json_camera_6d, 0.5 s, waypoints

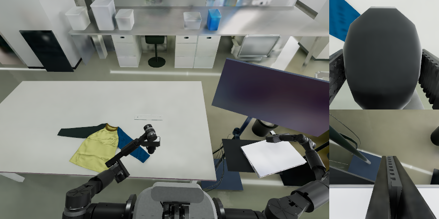R 850 234 1316, -12 17 98, 97 -21 15, 0. L -104 301 1251, 1 64 76, 100 2 -3, 60. Camera 1336, -1 -64 -77
{"right": {"position": [0.850, 0.234, 1.316], "rotation": [-0.226, -0.965, 0.136, 0.967, -0.205, 0.149], "gripper": 0.000}, "left": {"position": [-0.104, 0.301, 1.251], "rotation": [0.036, -0.764, 0.644, 0.999, 0.020, -0.032], "gripper": 0.060}}

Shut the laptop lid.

{"right": {"position": [0.851, 0.240, 1.312], "rotation": [-0.225, -0.962, 0.155, 0.968, -0.203, 0.150], "gripper": 0.000}, "left": {"position": [-0.102, 0.301, 1.251], "rotation": [0.042, -0.767, 0.641, 0.999, 0.024, -0.037], "gripper": 0.054}}
